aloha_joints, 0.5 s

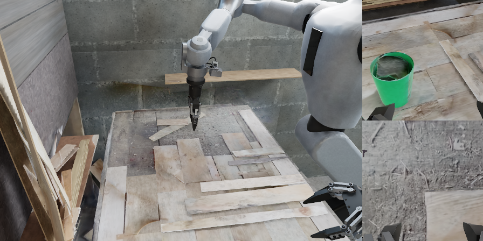R joints 36 55 -82 96 -10 29 -68, 469 -112 69, 3 3 -100, -2 100 3, 70. L joints 138 -58 -94 -125 -51 21 34, 276 450 155, 79 -21 -58, -24 -97 3, 90. Camera 581 867 639, -6 -87 -49, -100 6 1
[2.414, -1.021, -1.644, -2.176, -0.889, 0.359, 0.595, 1.00, 0.629, 0.967, -1.436, 1.674, -0.178, 0.499, -1.184, 0.78]

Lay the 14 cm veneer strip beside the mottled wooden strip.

[2.414, -1.021, -1.644, -2.176, -0.889, 0.359, 0.595, 1.00, 0.657, 0.938, -1.549, 1.327, -0.295, 0.813, -0.986, 0.79]
